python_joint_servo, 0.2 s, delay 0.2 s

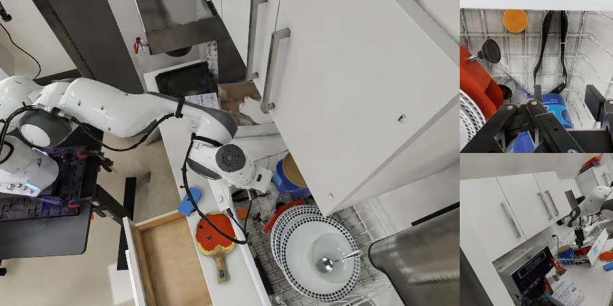R joints 1 56 -26 -59 37 119 -47, 803 -151 167, 20 16 -97, -30 95 9, 51. Camera 706 -511 1120, 4 45 -89, 100 -8 0
arm.servo_j([0.015, 0.984, -0.447, -1.038, 0.643, 2.077, -0.823])
arm.gripper.move(0.051)

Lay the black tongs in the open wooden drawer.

arm.servo_j([0.053, 1.069, -0.469, -1.027, 0.619, 2.180, -0.708])
arm.gripper.move(0.026)
